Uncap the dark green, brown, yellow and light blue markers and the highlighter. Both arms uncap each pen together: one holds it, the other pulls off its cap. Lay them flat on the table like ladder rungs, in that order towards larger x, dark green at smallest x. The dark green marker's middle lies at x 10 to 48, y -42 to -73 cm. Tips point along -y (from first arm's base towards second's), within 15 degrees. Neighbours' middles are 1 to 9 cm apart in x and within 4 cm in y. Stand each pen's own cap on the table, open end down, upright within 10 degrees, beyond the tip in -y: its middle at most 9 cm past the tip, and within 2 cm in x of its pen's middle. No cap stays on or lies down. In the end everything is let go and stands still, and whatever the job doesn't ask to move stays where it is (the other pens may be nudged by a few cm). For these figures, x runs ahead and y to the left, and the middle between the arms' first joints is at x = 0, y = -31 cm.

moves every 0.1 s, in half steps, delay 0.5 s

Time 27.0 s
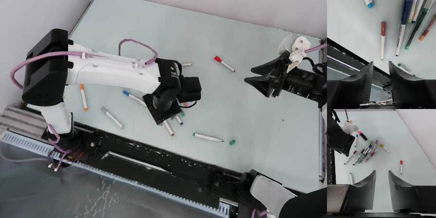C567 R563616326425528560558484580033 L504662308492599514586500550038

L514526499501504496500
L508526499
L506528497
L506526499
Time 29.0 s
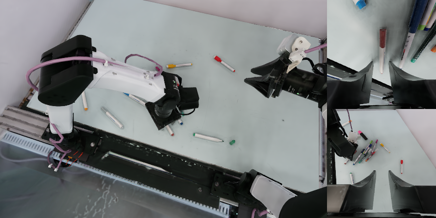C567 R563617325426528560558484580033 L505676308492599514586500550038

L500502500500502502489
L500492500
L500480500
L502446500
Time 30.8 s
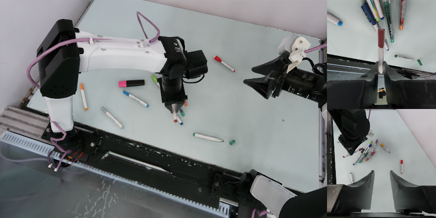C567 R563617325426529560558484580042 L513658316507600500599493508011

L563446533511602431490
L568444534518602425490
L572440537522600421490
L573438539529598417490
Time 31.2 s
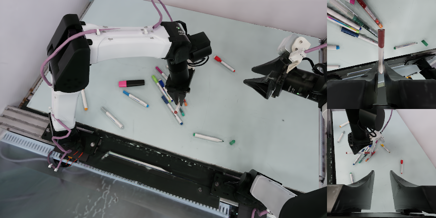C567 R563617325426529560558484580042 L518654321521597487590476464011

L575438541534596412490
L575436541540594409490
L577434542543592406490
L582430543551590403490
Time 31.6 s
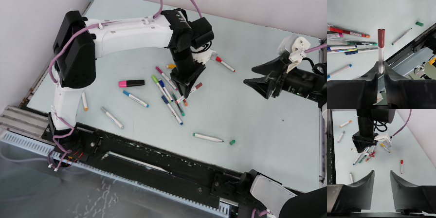C567 R563617325426529560558484580042 L523650326536590476557458429011

L582426543554586400490
R491502506 L579426540557580402490
R482504512 L574426537557574404490
R455514531 L560436527546558422490
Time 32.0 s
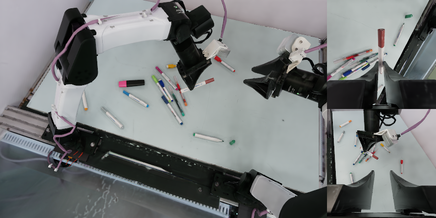C567 R563617325426529560558484580042 L529646332551580468508458410011

R430524548 L546446516535544438490
R425528553 L533456504520528457490
R440516558506504499500 L524464497510520469490
R471502550508508500500 L517468495504512477490
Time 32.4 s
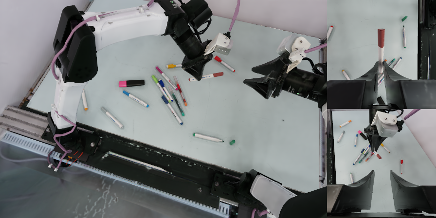C567 R563617326426529561559484579042 L537641339565566462463484409011

R487502539508510500500 L515470495501510482490
R496506523504508501500 L513470493499508484490
R496506511 L513470493499506484490
R495504505 L511472496499506486490
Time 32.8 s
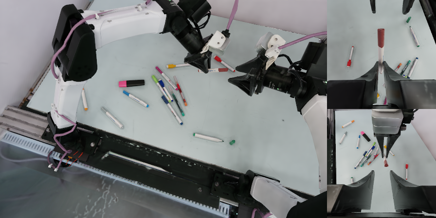C567 R552621330423530556555486582042 L542638343571558460445509417011

R493506503 L508478499500504490490
R492508501 L504482497501502494490
R494506501 L500486500
R498502500 L500488500
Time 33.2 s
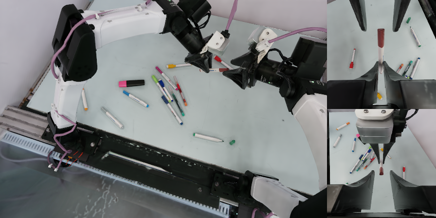C567 R550621335425529560558484580042 L543637342572556458443512419011

L498490500
L498492498
L498492500
L498492500
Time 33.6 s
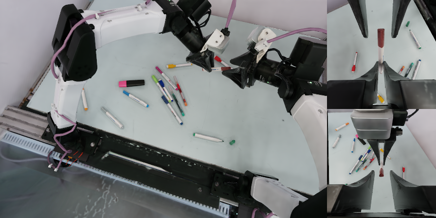C567 R550621336426529560558484580042 L544635342573552456442514420011

L498492498
L498492500
L498494500
hold
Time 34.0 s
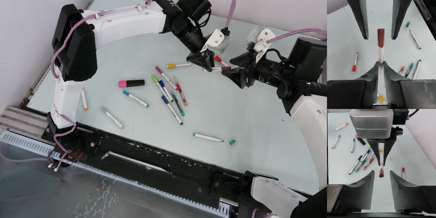C567 R550621336426528561559483579042 L544635342574552456442515420011

L500504500
L500506500
L498506500
L498506500
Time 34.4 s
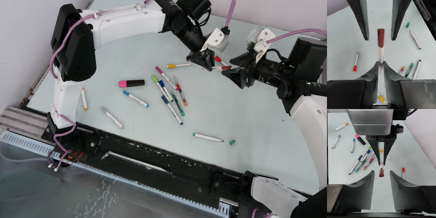C567 R550621336426528561559483579042 L544634342574551456442516420011

L498506500
L498506500
L498506500
L498506502
L498504500
L498506500
R498500498500500500460 L500504500
R500500498500500500460
R500500498500500500469
R500500502500500500489
R500500500500500500489
R500500500500500500489
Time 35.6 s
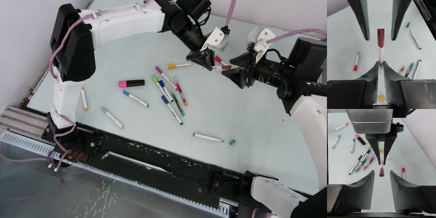C567 R550621336426528561559483579036 L544634342574551457442516420011

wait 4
L494512503496498503490
L489522506495498505490
R502492498 L480542510492496510490
R505484495 L470562514488494514490
R510466490 L461580518485492519490
R516444487 L454592527486488523490
R524422487508500499490 L449594534486486525490
R528408487512500498490 L451592534488486525490
R517432484506498499490 L474566513491494516490
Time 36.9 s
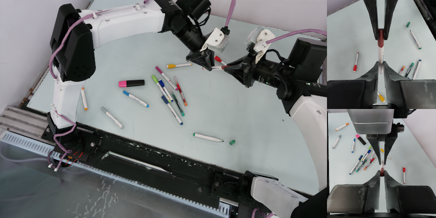C567 R549622335425529560559485580011 L544634342574551456442515420011

R509460484 L487548498494498511490
R523482471490508500490 L499538486494498513490
R540490462485520497490 L502540477496498519490
R574504439473542489490 L511552439498492543490
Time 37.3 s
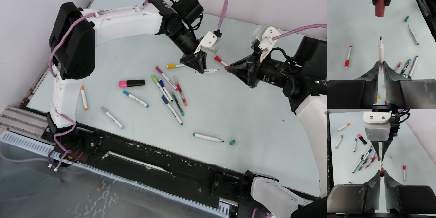C567 R552617333427530561560485579011 L538642345572554457445506417011

R597518422462560481490 L519562405501486567490
R615536409449570477490 L531566374512478585490
R624550401439574477490 L530568360524470595490
R627560396431574479490 L519574366538462594490
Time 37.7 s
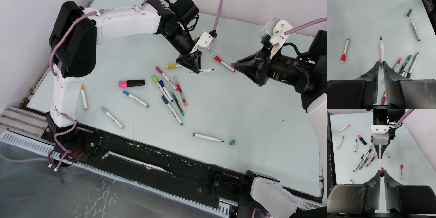C567 R554612330428531562561486578011 L536645347571556458447503415011

R628564390425572480490 L504580381548456591490
R616558394430564483490 L489588421546458573490
R608552402432556486490 L479588455543462557490
R578538426449538489490 L468590494531470537490
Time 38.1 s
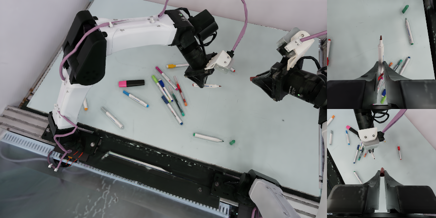C567 R568614319450546573580491560011 L541650332555574461449492414011

R553522449464524493490 L477586521523476522490
R529506472480512494490 L486574525514484510490
R520496486491506494490 L499568518509490502490
R516492497495502495490 L509552515506492499490
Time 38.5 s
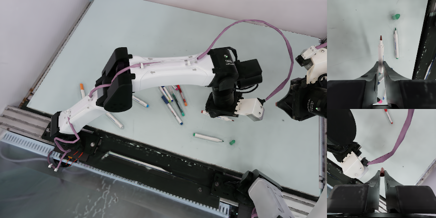C567 R586623305480572566596499530011 L547659308528594481460493408011

R514490499 L513536514506494497490
R513490502 L513526514506494497490
R513490504 L509526513506496499490
R511492504 L504526511504496499490
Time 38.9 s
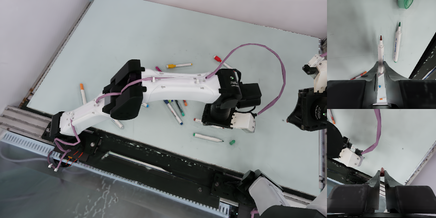C567 R592628297490584554599501517011 L542670307515599492469497405011

R508496500 L504526509
L501526508
L499520506
L498512502
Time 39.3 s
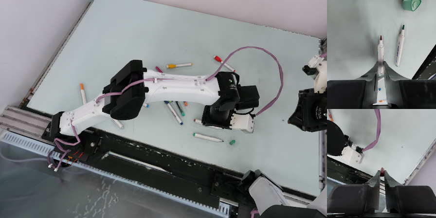C567 R593628296491585553599500517011 L543672307517598493470498405011

L498504500
hold
hold
hold
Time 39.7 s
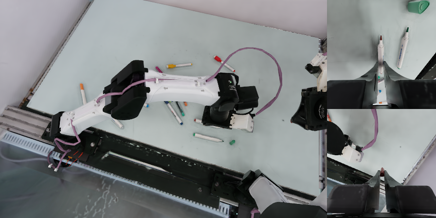C567 R594627296492585552599499516011 L544674308517598495471500404011

L500496498500500500520
L500492500500500500520
L500488500500500500518
L500482498
L500472500
L500462500
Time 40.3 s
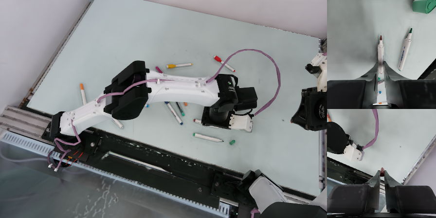C567 R594627296492585552599499516011 L544676309517598495472500404012

L500426500
L500396500
L496390499500498502500
L485402499499496506500
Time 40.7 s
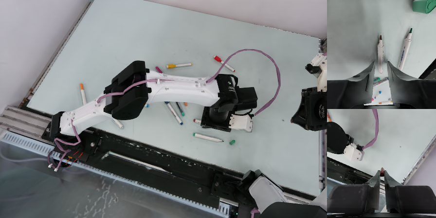C567 R594627296492585552599499516011 L544676309517598495472500404030

L452446503497474515500
L427480510492454522500
R493506503 L400498519490424524500
R487512505500496502490 L402472529493404516500
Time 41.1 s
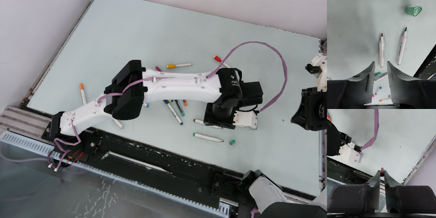C567 R594627296492585552599499516011 L546666309520598496472501404030

R461542511500486502490 L415444535498388500500
R436572516500478500490 L431430535504380491500
R405608524500468500490 L433440533504378491500
R398618530502464500490 L431454532505376493500
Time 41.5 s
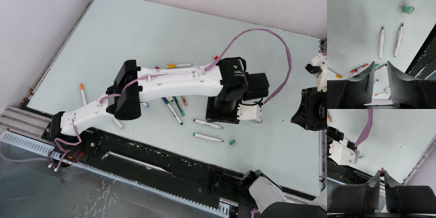C567 R594627296492585552599499516011 L544660309518598496479499402030

R401620537506466497490 L429468532506376497500
R409618544509468496490 L425470533506376499500
R429606544511478496490 L425468535509376496500
R447592543514486497490 L423468535509376496500
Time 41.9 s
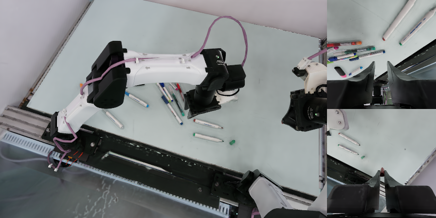C567 R588633297486586550597501525011 L525660314504600498534497406030

R477578537514498497490 L421468533512376498500
R491570530512502498490 L421470535514376497500
R500562522512504498490 L419474536516376499500
R502558520510504498490 L415476535516376501500
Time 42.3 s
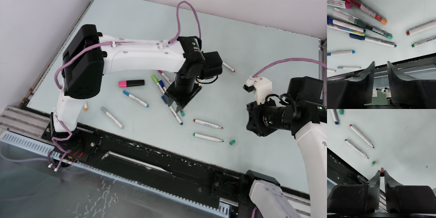C567 R570652299473587542588504548011 L511659319500600501580501441030

R501550514510504498490 L413478537516376501500
R500542512507502497490 L411480537517376503500
R500528510507502497490 L413482535517384503500
R500518508506502497490 L414484531517390505500
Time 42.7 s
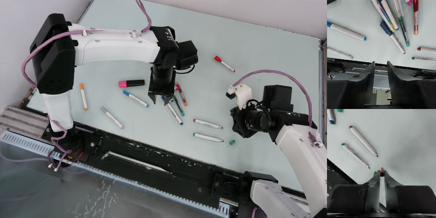C567 R565665302471586542585502553011 L498657323496600504600504496030

R498514502 L435484521515418505500
R498514498 L449486512511442506500
R497514494 L466488504507468507500
R497514493 L471492497503482507500
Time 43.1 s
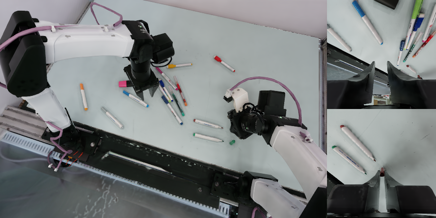C567 R565671303472585544585501552011 L487656328492600506589504546030

R497512493 L474492493501492508500
R499506496 L474492493499496506500
R500504498 L474490493499498506500
R501504496 L474490491500498508500
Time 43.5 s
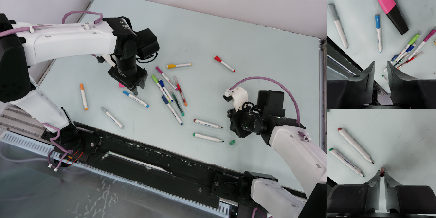C567 R565671305473584546585499552011 L479655333489599509558499582030

R501504496 L478490490499500506500
R501504496 L484494493
R501504494 L491498496
R501504494 L495502497
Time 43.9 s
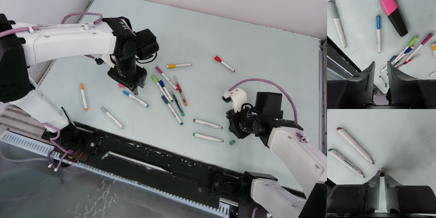C567 R565673305473584546586499551011 L479655334489599509553498585030

R501504494
R501504494
R501504494
R501504494
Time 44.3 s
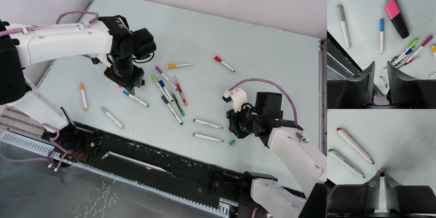C567 R565673305473584547586499551011 L476654333487599509553499585030

R501504494
R501504494
R501504496
R501504494
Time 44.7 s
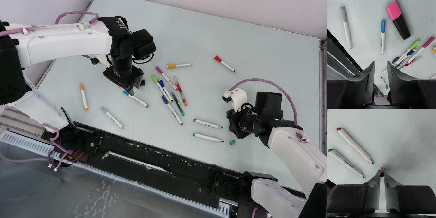C567 R565673305473584547586499551011 L476654333486599509553500585030

R501504494
R501504494
R501504494
R501504494
R501504494
R501504494
R501504494
R501498496498500500524 L504510501502500500509
R500494498498500500524 L504520501502500500509
R500488498498500500522 L502538502500500500507
R500482498 L501552504
R500474498 L503546506
R500466500 L507536505
R501432506 L509520506
R502402510 L507510505
R500386510 L502510502
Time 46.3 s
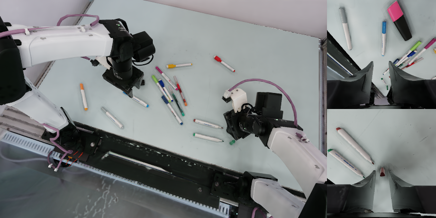C567 R565673304473584546586499551034 L475656332486599508553500585038

R500390502 L500508500
R496410499500490510500 L500508500
R494422503503482518500 L500508500
R489402529520464531500 L500506500
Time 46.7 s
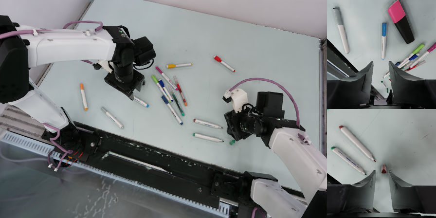C567 R565669304473585546586500551034 L475661332486599509553500585038

R486376554536450542500
R479352573558440548500
R470338579573434549500
R462342570578436546500
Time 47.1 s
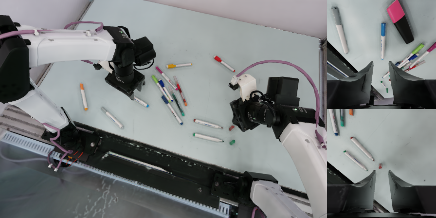C567 R565655307474583549586497551034 L476661333486599509553499585038

R461346564582442543500
R465376543566456534500
R473404528552468527500
R481428516536478516500
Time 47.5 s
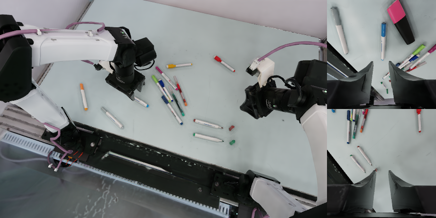C567 R568640316454569555577501564034 L476662333486599509553500585038

R488444510527486511500
R493454507520490506500
R497462507515494505500
R499464504513494506500
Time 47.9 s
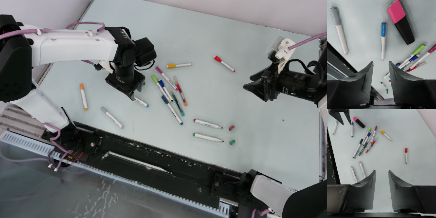C567 R565624325431542559562492578034 L476662333486599509553500585038

R499466504511494506500
R498470502511496504500
R496482499505496503500
R495494495
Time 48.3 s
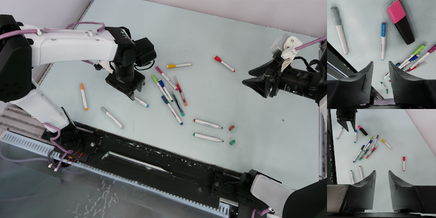C567 R563621327426535558558488581034 L476662333486599509553500585038

R497498496
hold
R500504498
R500506498
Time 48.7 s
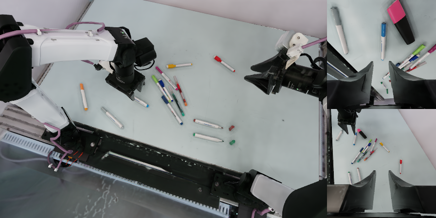C567 R563617328425531559557483581034 L476662333486599509553500585038

R502504500
R502504500
R502504500
hold
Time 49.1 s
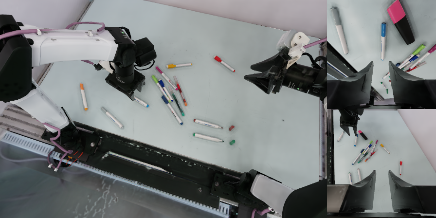C567 R563616328424529558556483581034 L476662333486599509553500585038

hold
hold
L504512501
L506524501
